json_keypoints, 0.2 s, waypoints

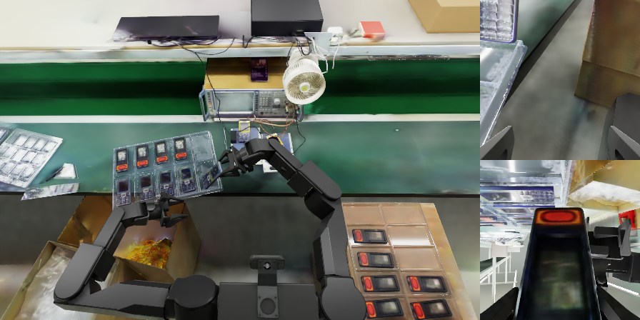R 486 165 899, -23 85 -48, -96 -26 0, 53. L 357 308 816, 30 -87 -39, -93 -36 7, 67. Camera -123 48 1860, 56 3 -83, 2 -100 -3
{"right": {"points": [514.1, 63.2, 956.0, 521.7, 174.5, 898.6, 451.0, 155.2, 898.5]}, "left": {"points": [320.1, 412.4, 863.4, 316.0, 292.6, 819.3, 397.2, 323.7, 813.5]}}

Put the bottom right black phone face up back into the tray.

{"right": {"points": [514.0, 63.3, 956.0, 516.2, 173.1, 898.5, 456.5, 156.8, 898.4]}, "left": {"points": [342.0, 410.1, 873.1, 339.7, 287.9, 835.8, 421.8, 319.0, 832.2]}}
